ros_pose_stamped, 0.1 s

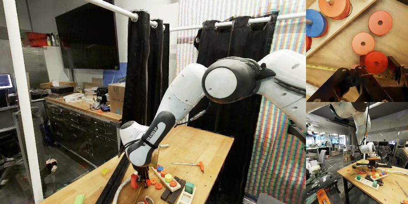R 626 67 17, -10 -24 -97, -62 78 -13, 36. Camera 136 468 606, 71 -65 -25, -68 -74 -1
pose: {position: {x: 0.6261, y: 0.0674, z: 0.0166}, orientation: {x: 0.321, y: -0.938, z: 0.096, w: 0.087}}
gripper: {position: 0.0359}

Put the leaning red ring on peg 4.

pose: {position: {x: 0.6264, y: 0.0674, z: 0.0168}, orientation: {x: 0.321, y: -0.938, z: 0.097, w: 0.086}}
gripper: {position: 0.0001}
